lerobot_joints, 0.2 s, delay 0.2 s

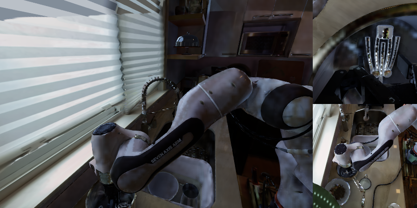R joints 20 27 6 -99 -3 126 -7, 602 283 277, -2 1 -100, -54 84 2, 59. Camera 322 528 836, 40 -84 -37, -90 -43 0
{"j1.pos": 19.5, "j2.pos": 27.5, "j3.pos": 6.0, "j4.pos": -98.6, "j5.pos": -2.8, "j6.pos": 126.5, "j7.pos": -6.7, "grip.pos": 67}

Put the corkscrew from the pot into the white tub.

{"j1.pos": 20.3, "j2.pos": 28.9, "j3.pos": 5.5, "j4.pos": -97.5, "j5.pos": -3.9, "j6.pos": 127.3, "j7.pos": -4.6, "grip.pos": 66}
